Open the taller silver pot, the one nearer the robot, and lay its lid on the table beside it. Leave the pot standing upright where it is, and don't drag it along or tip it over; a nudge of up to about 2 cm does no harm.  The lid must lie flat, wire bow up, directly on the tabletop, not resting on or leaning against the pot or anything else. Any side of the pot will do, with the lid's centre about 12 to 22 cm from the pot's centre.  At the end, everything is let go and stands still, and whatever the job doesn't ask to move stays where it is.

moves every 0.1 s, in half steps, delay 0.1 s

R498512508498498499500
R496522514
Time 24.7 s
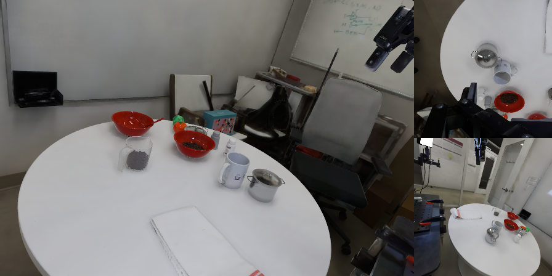C525 R587510377496596526413509452088e654423263

R492554537494492498500
R488582559494486498500
R486618583491480495490
R485644602488478492490
R484660614486476492484
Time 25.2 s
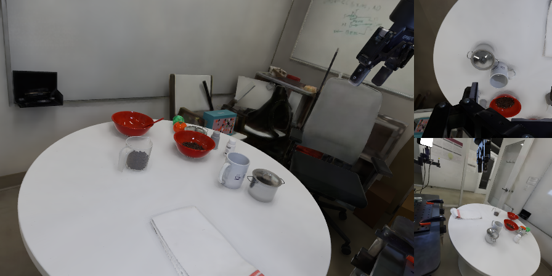C525 R584523384494597523416507446078e646418277

R481664623484474489491
R479666629484474489484
R473666629484474489490
R470668627486474492484
R468670624486474492490
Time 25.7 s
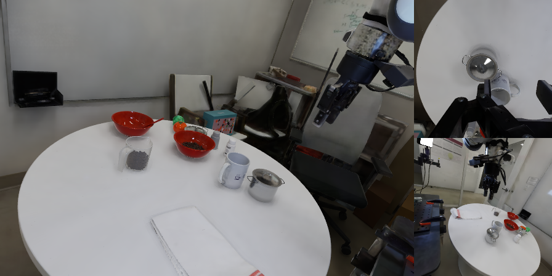C525 R583549399496599513425506434058e629414309

R471674621487474494484
R474674619487474494490
R476668610489476495484
R477658599490478497490
R478636581492482498493
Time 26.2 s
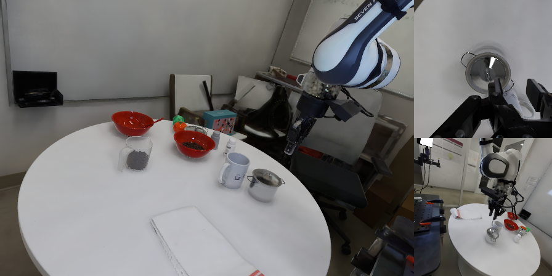C525 R579581417501600502437502422030e609430341

R477614568494484500500
R480580552498490501500
R483554541499494504500
R488528530
R490510522
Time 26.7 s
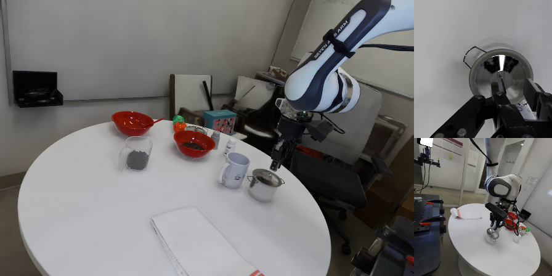C525 R578597423502600499442500419030e604444354

R493500519
R494496515
R495496511
R498498506
hold
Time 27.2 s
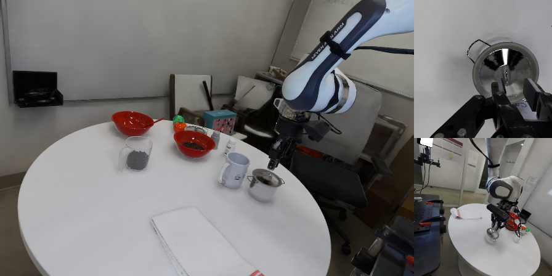C525 R577597426500600500442500418030e604445356

hold
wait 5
R500506500500498500500
R499512502500494500500
R499514504500494500500
R498516506500492500500
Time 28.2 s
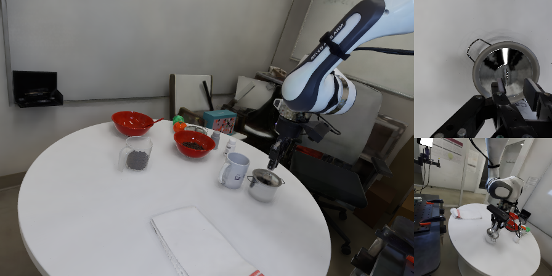C525 R577598426500600500443500418030e604446356

R498518508500490500500
R498516508500492500500
R498518508501490498500
R498518508501490498500
R498518506501490498500
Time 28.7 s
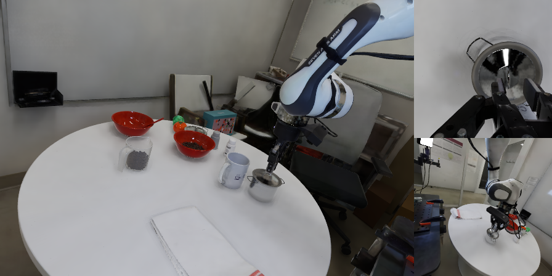C525 R576601426500600499447499415030e604448358

R500518506501492498500
R500520506501494498500
R502518507502494499500
R502518507
R502518507
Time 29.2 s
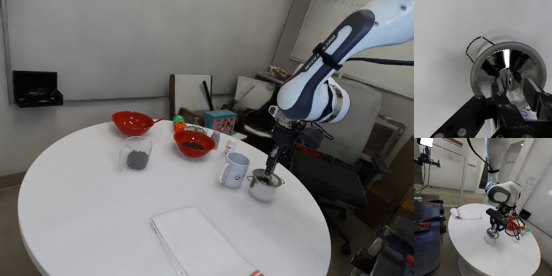C525 R576604426500600500450499414030e603450359

R503516505
R500518506
R500518506
R500518506
R503520505
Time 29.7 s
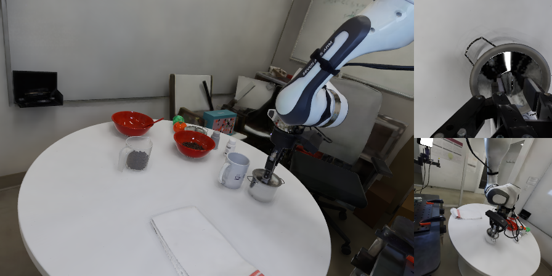C525 R576607426500600500450500413030e603452360

R503526505
R503528505
R500500500500500500500
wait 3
R501500498501500498470
R501500498501500498470
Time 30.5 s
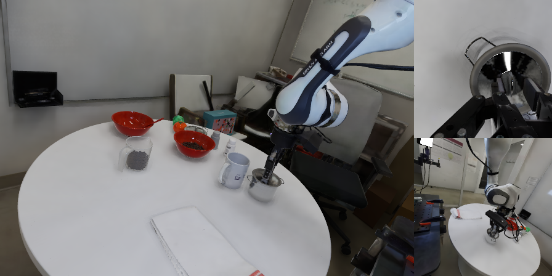C525 R576607427499600500449499414028e603452361

R501500498501498498474
R503500497501500498484
R505500497501500498495
R505500497
R505500497
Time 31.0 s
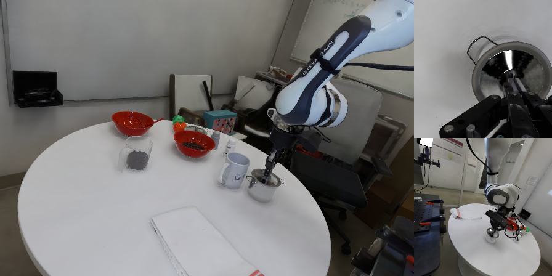C525 R575607427499600500450500413003e603452361

R505500497
R506490493
R509482490
R508462488
R506442487
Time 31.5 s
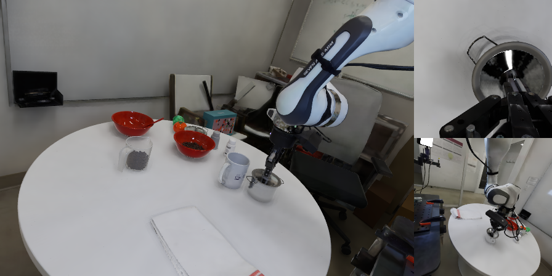C525 R575607427499600501450500414003e604452360

R502426478
R497414466
R497422458
R497432451
R499450458
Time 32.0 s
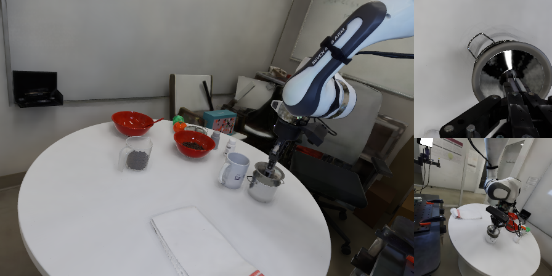C525 R575598425498600502450501414003e605446357

R501464467
R500474475
R501478482
R499482487
R500486494
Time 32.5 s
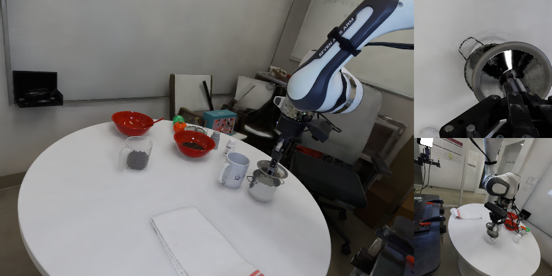C525 R575595421499600501450500414003e606442354

R502492499
R504498501
R505502504
R503504503
R501504502
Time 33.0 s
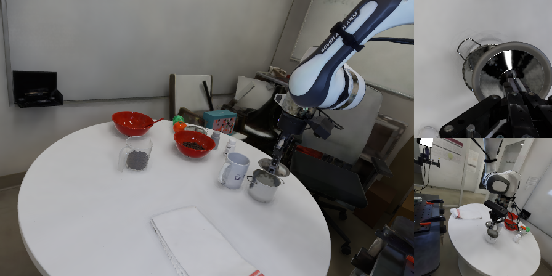C525 R575593421499600500450500414003e606440352

R498504501
R498504501
R498504501
R498504501
R499504502
R499504502
R499504504
R499504504
R499504502
R497504503
R497502503
R497502503
R497500503
R496500505
R493500494
R491500481
R482500454
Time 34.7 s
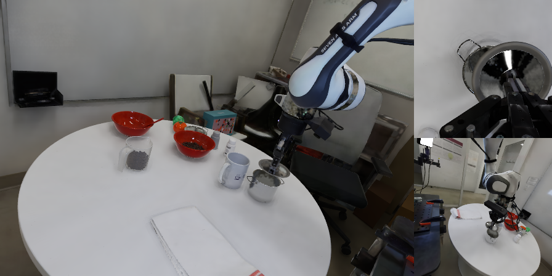C525 R575593420500600500450500413003e605440352

R477500425
R478498421
R479498409
R480496405
R482496400
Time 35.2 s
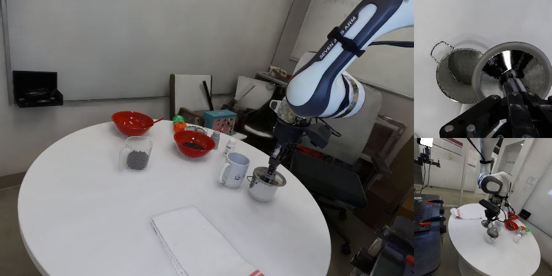C525 R570597409500600500450500413003e602440350

R483512402
R484526407
R486538415
R489558433
R491578450
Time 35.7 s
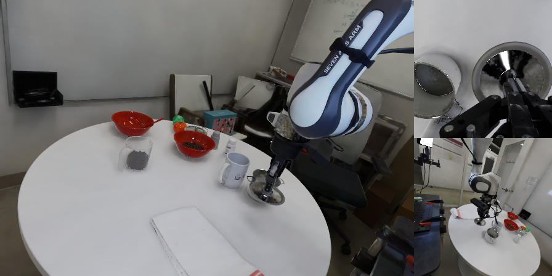C525 R567601395500600500451500413003e597440348

R492584462
R492592477
R489594489
R486582498
R485570502
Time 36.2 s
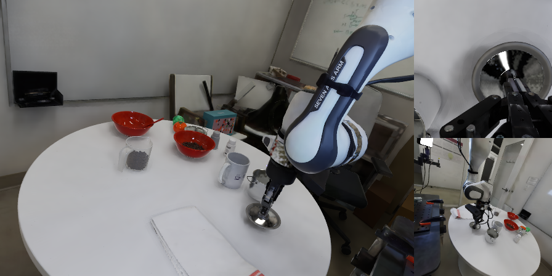C525 R567616389501600500451501413003e592450352

R485554502
R483540502
R484524500
R500500500500500500498
hold
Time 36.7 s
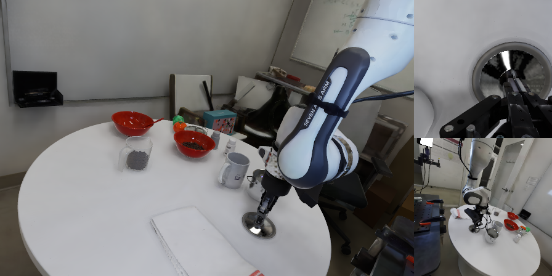C525 R567623389501600501451501413003e589457355

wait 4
R499500498500500500538
R499500498500500500538
R499500498500500500534
R499498496500500500525
R499490496500500500535
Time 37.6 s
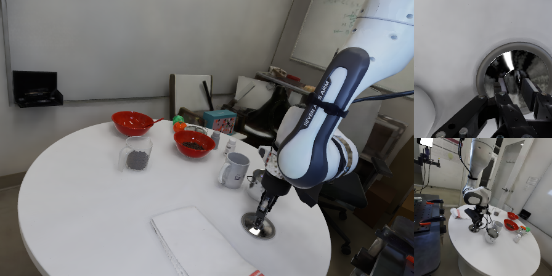C525 R567623390501600501451501413030e589457355

R501478498500500500526
R501450498500500500517
R502422499500500500507
R503386497
R508360492
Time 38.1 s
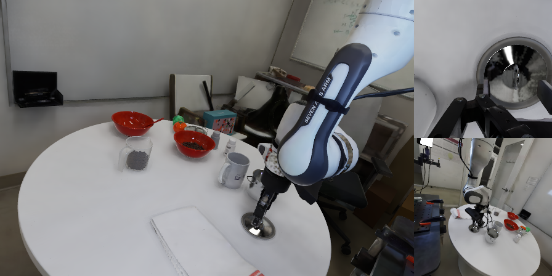C525 R566620390500600502451502413061e590454354

R512358487
R515366483
R518394480
R518420480
R517450482
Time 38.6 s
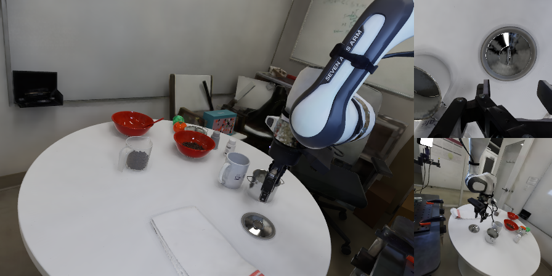C525 R565601391500600502451502413061e596439345

R517470484
R516480488
R513484489
R513484491
R510484492
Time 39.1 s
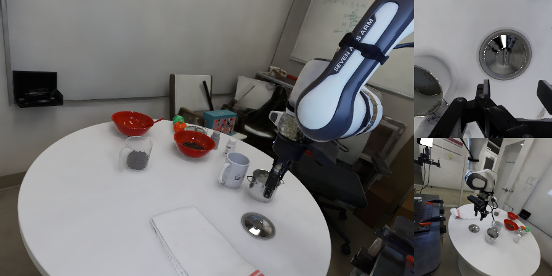C525 R566598390500600501451501413061e598436343

R510484494
R507486496
R505490497
R502496499
hold
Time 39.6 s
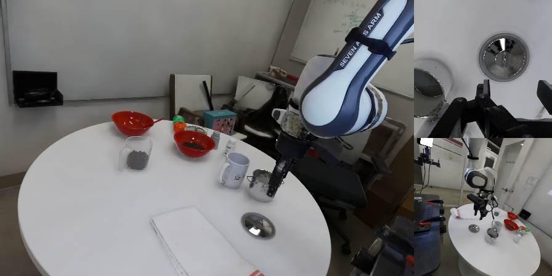C525 R567595389501600501451501413061e599434341

hold
R499504502
R499504502
R499504502
R499504502
R499504502
R499504502
R499504502
R499504502
R499504502
R499504502
R499504502
R497504503
R497502503
R497502503
R496500505
R496500505
R496500505
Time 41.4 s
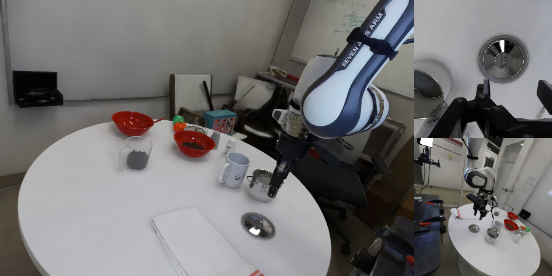C525 R568595389501600501451501413061e599434341

hold
hold
hold
hold
hold
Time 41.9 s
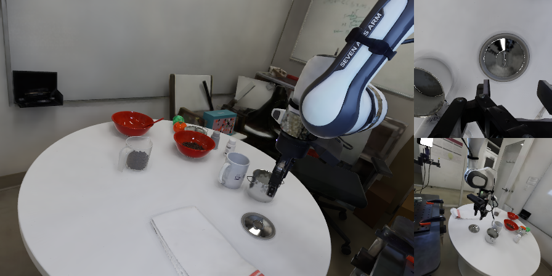C525 R567596389501600501451501413061e599434341

hold
hold
hold
hold
hold
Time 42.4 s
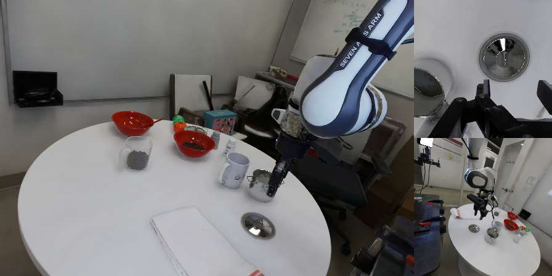C525 R567596389501600501451501413061e599434341

done
